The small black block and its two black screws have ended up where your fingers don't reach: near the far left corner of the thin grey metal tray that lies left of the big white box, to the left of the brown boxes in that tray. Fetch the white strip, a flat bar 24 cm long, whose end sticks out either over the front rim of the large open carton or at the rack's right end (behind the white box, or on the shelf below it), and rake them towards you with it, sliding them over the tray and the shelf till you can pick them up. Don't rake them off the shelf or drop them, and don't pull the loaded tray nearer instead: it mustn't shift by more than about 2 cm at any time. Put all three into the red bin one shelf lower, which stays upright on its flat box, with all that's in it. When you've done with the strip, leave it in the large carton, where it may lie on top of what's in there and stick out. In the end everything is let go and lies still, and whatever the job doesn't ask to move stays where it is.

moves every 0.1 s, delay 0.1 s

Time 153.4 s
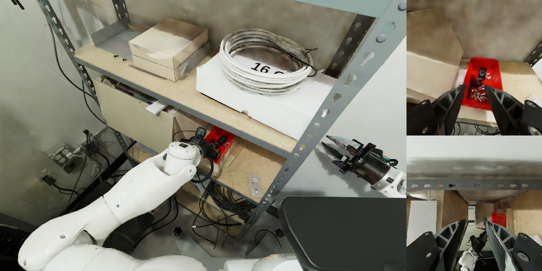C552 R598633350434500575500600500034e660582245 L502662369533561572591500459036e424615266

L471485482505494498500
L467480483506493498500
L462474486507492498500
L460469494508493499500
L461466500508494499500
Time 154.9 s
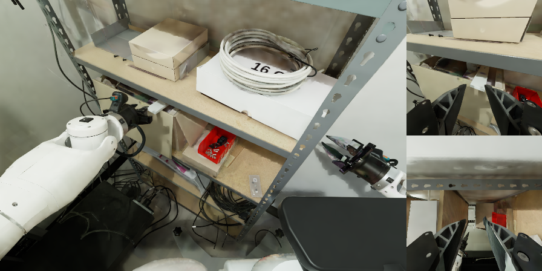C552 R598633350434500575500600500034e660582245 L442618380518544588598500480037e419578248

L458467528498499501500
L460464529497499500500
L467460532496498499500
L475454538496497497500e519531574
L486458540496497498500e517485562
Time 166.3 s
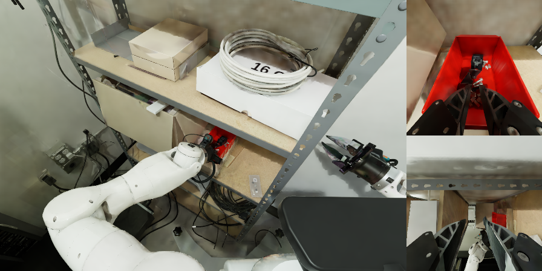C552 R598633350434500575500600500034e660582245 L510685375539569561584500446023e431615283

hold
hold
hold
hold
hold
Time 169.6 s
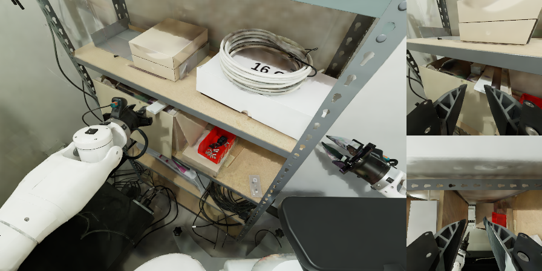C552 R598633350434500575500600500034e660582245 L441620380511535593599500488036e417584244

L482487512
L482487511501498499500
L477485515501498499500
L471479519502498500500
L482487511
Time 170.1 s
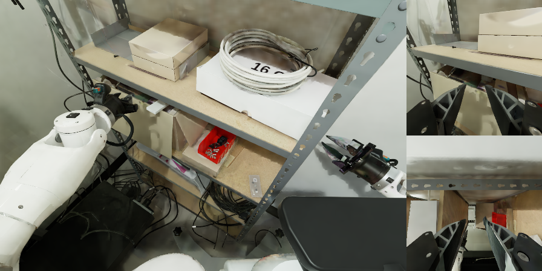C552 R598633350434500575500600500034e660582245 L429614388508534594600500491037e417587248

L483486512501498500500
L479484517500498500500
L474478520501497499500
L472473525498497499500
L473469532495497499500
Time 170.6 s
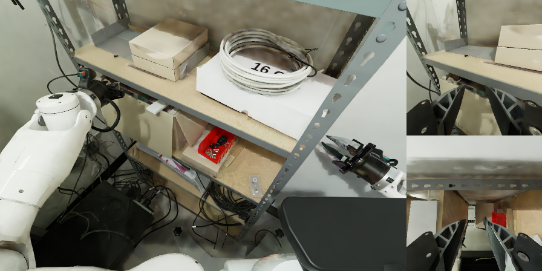C552 R598633350434500575500600500034e660582245 L419607396505537593600501494037e418592258

L481469536497497499500
L490477533497498499500
L495484528497498498500
L497489516
L500495513
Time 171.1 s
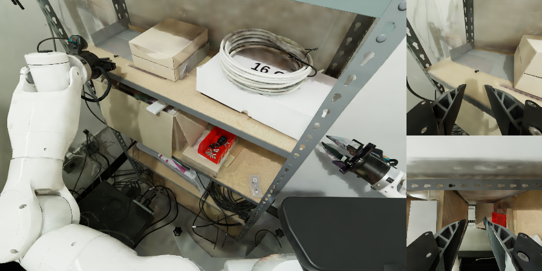C552 R598633350434500575500600500034e660582245 L413597410502542591600500498037e424596278

L501499515499500500500
L504499517
L502498513
L501498510499500499500
L501498507
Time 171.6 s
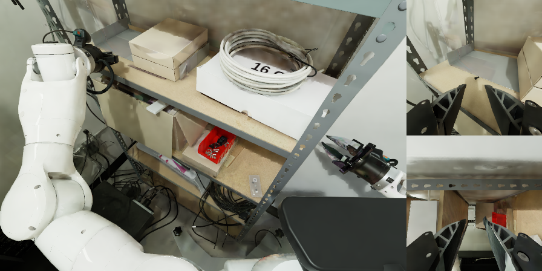C552 R598633350434500575500600500034e660582245 L414598417501544590600500498037e428595285

L501498506
L501500507
L503500508
L503499508
L502499505
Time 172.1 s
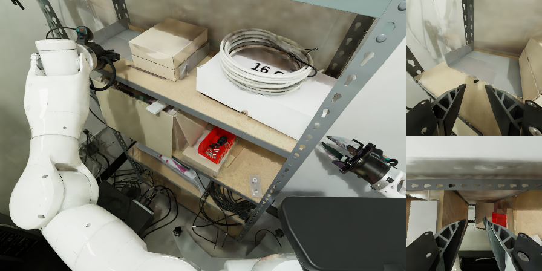C552 R598633350434500575500600500034e660582245 L414598420501544590600500498037e430594288

L501499502
hold
hold
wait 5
L500503506499500500490
L501507511498500500490
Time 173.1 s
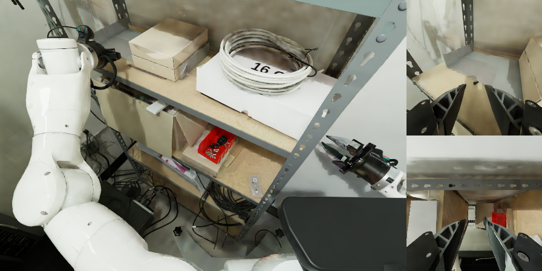C552 R598633350434500575500600500034e660582245 L414598421502544590600500498034e432594291

L501513516498500500491
L500516519498499500500
L499515516
L499512511
L497509504
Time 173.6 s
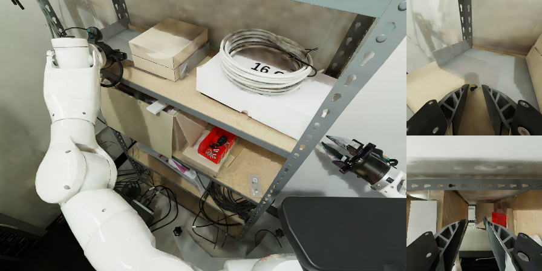C552 R598633350434500575500600500034e660582245 L415604429502546589600500498025e438592298

L498507501
L499505500499500500474
L499504500499500500474
L498504499499500501487
L498504499499500501487
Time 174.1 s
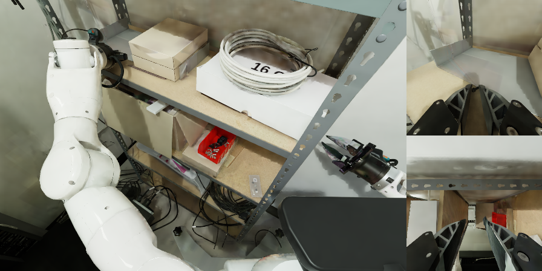C552 R598633350434500575500600500034e660582245 L415605430502546589600500498013e439592299

L498504499499499500487
L498499496
L499495494
L499487490
L500480488
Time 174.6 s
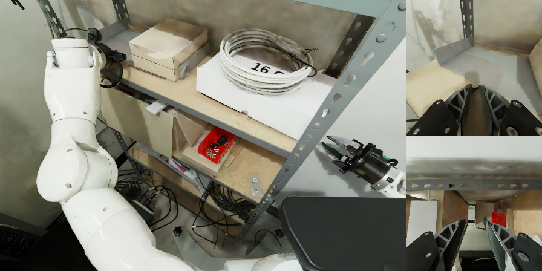C552 R598633350434500575500600500034e660582245 L415603428501548588600500499013e437592297

L500480490
L501483493
L501489497
L500494499
L501497500
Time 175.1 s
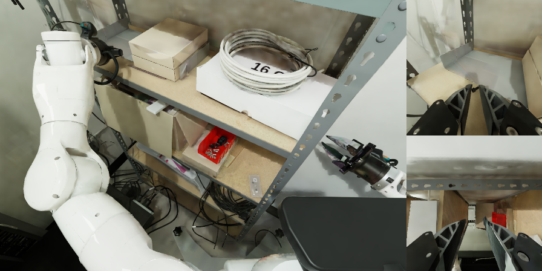C552 R598633350434500575500600500034e660582245 L415598424501547588600500499013e434591294

L500497500
L500498500
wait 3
L500499493
L500499487501501500490
L500502476502502500490
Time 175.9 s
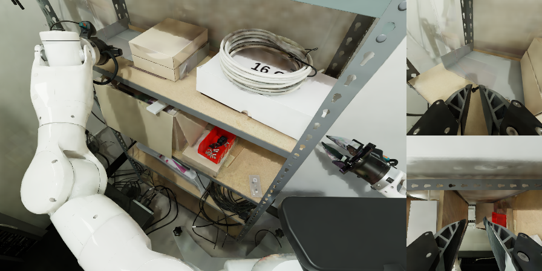C552 R598633350434500575500600500034e660582245 L415597422502546589600499498013e432592290

L502503467502502500490
L501502474
L506503476502502501490
L508505470503502501490
L506506465503501501490
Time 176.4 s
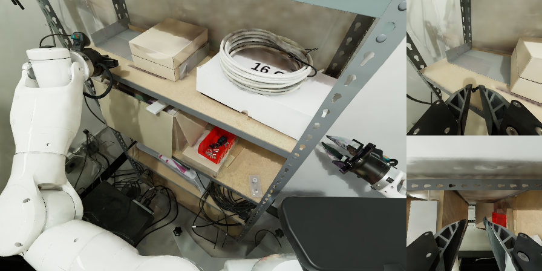C552 R598633350434500575500600500034e660582245 L415598407504542591600499496013e423595274

L514509467503502501490
L518513470502502501490
L519515472502502501490
L522517476
L526521478501501501490
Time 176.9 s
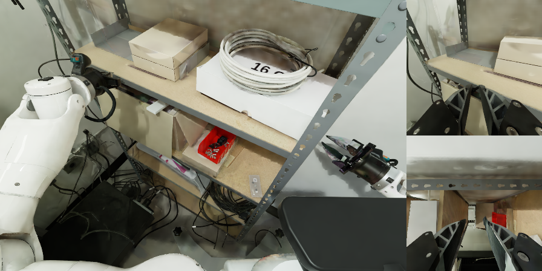C552 R598633350434500575500600500034e660582245 L423602392505537593600500495013e417591254

L530521480501502500490
L518516486
L518515488500502500490
L522517486501502500490
L529524482499503500490
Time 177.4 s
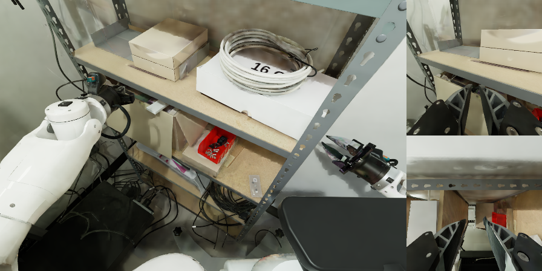C552 R598633350434500575500600500034e660582245 L434609384508534594600500492013e417586246

L519516488
L518516489499502500490
L522519487499502500490
L528525484498503500490
L519516490
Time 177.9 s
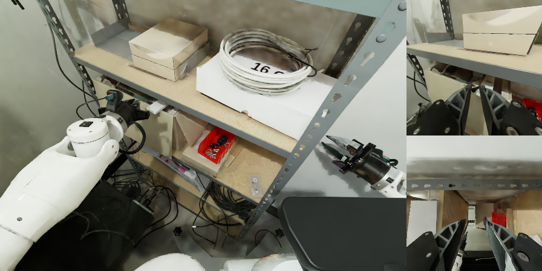C552 R598633350434500575500600500034e660582245 L445618378511535593599499488013e418583242

L519516489499502501490
L523518487499502501490
L529524484498503500490
L518515489
L518517489498502500490
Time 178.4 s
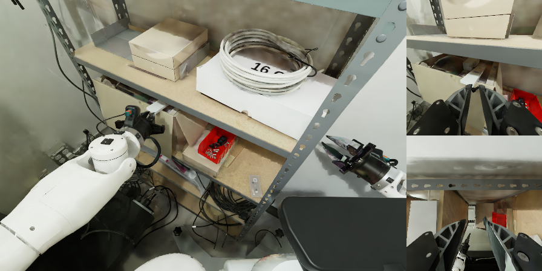C552 R598633350434500575500600500034e660582245 L456626372514536592599500485013e418582241

L522519488499502500490
L529524485498504500490
L520517490498503500490
L519517492498503500490
L523521492497503500490
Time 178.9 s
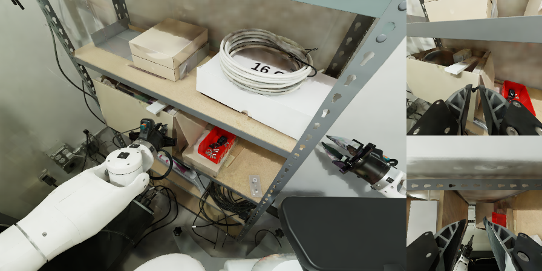C552 R598633350434500575500600500035e660582245 L465634367517538591598501481013e418584243

L529526490496504500490
L519517493497503500490
L519518494496503500490
L523523495495504501490
L529528494494505501490
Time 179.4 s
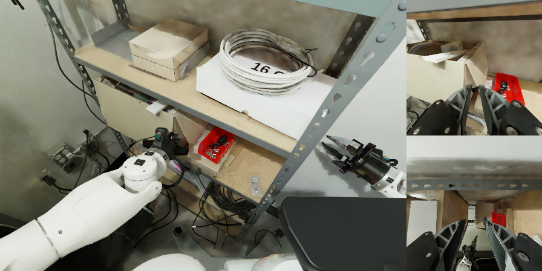C552 R598633350434500575500600500035e660582245 L477645363522544587597500475013e417588248

L518518496497503501490
L517518497497503501490
L521524497495504501490
L527528496494505501490
L516518497496503501490
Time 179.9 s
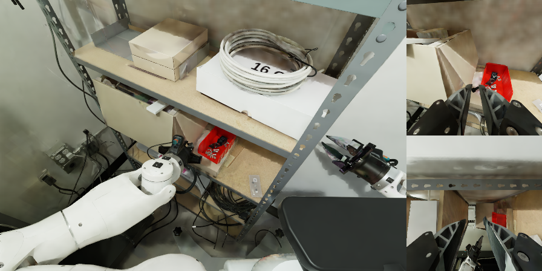C552 R598633350434500575500600500035e660582245 L488656362527552581595500468013e418596256

L517517501496504501490
L521522505494505502490
L526525507494506502490
L524523512495507502490e512531521
L524524515494507503490e514532522
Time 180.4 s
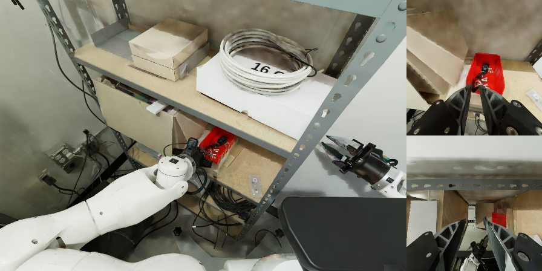C552 R598633350434500575500600500035e660582245 L499667364533560573591501458013e421606265

L522523516494506502490
L520521515495506502490
L514519514496505502490
L512517512497504501490
L508513509498503501490
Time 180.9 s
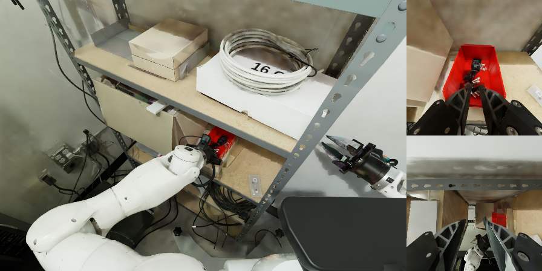C552 R598633350434500575500600500035e660582245 L508677370538567564586500449013e428617275

L506512506
L504511505499501501490
L504510503
L503507503499501500490
L503507503
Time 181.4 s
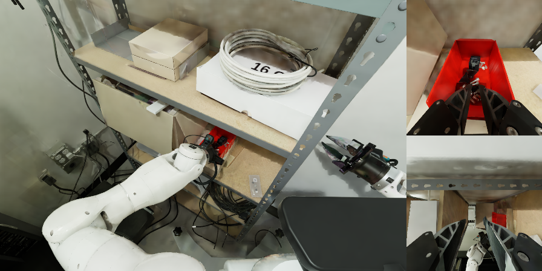C552 R598633350434500575500600500035e660582245 L511682372538569561585500447013e431620278

L501505503500501500490
L502505502
L502506503500501500490
L502505502
L501502501500501500514
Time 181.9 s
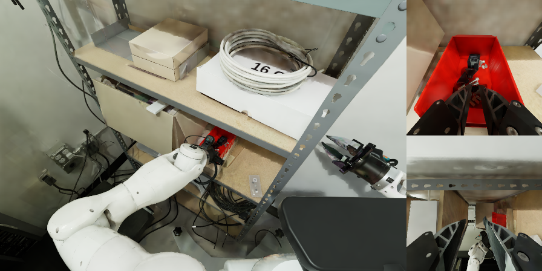C552 R598633350434500575500600500035e660582245 L511685373539569561584500446013e432621279

L501500501500501500512
L501500500500500500509
hold
hold
hold
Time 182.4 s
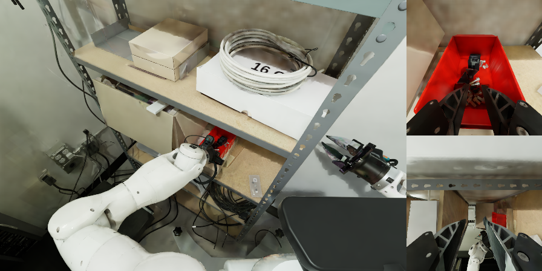C552 R598633350434500575500600500035e660582245 L511685374539569561584500446024e432620279

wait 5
L498496498
L496491497
L491482493
L489474490
L485465484504498499500
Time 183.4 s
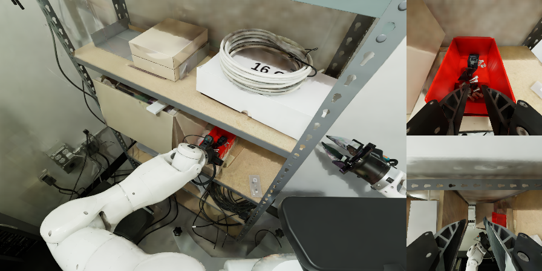C552 R598633350434500575500600500035e660582245 L509679370539570560584499446024e428616275

L482461479505497498500
L482468475505497497500
L484472476506496497500
L488483480503497498500
L493488487502499499500
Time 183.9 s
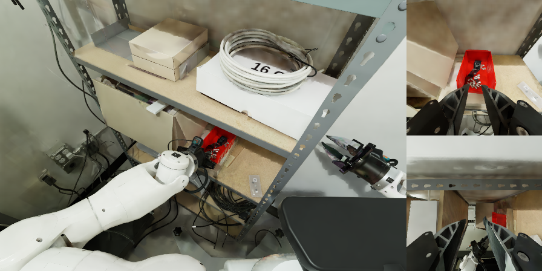C552 R598633350434500575500600500035e660582245 L501664359538563568587499451024e420606264

L496494495
L499498498
hold
hold
L498499501
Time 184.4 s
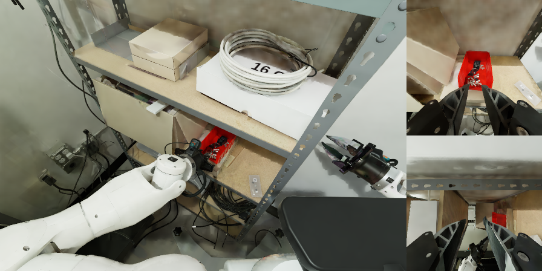C552 R598633350434500575500600500035e660582245 L500663358538562569587500452024e419603261

L498499501
hold
hold
hold
hold
hold
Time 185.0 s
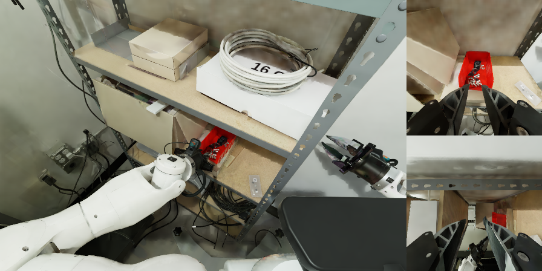C552 R598633350434500575500600500035e660582245 L500663358538562569587500451024e419602261

hold
hold
hold
hold
hold
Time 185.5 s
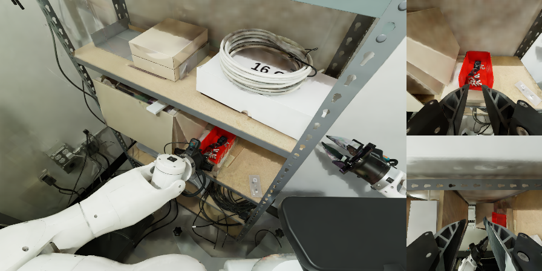C552 R598633350434500575500600500035e660582245 L500663358538562569587500452024e419602261

hold
hold
hold
hold
hold
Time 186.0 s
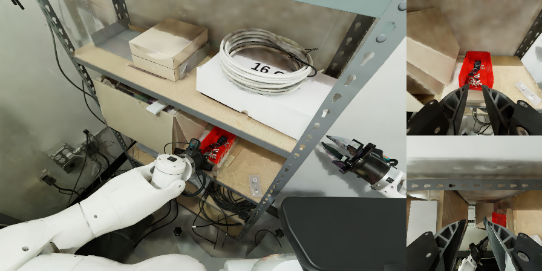C552 R598633350434500575500600500035e660582245 L500663358538562569587500452024e419602261

done
